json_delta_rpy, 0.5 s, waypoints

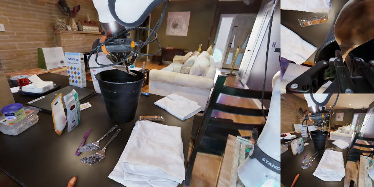R 570 53 338, 10 -42 -90, 90 43 -11, 14. Camera 166 502 487, 53 -75 -40, -80 -59 4

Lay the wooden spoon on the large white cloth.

{"arm": {"position": {"x": -74.4, "y": 19.7, "z": -25.6}, "rotation": {"roll": -18.2, "pitch": -12.4, "yaw": -5.6}, "grip": 0.00}}
